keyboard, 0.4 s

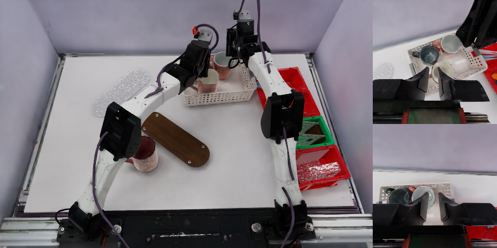R 187 796 826, -7 55 83, 100 3 6, 26. L 53 788 731, 25 46 85, 96 -3 -27, 26. Camera 946, 0 86 52, 100 0 0

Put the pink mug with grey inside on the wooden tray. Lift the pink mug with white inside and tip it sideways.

R> a2 f21 k2 L> d2 f20 w3 k1 j1 x1
